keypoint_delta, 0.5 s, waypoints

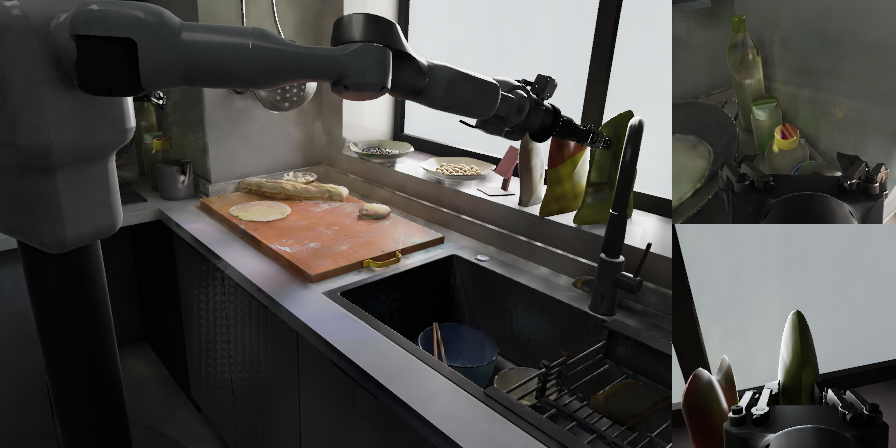R 574 262 1175, 87 33 37, 38 4 -93, 37. L -554 269 1661, -1 59 81, 100 0 1, 87. Camera 553, 0 35 94, 100 0 0

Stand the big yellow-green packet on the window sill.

R499504500491498525511500476 L500500500504500500495500500
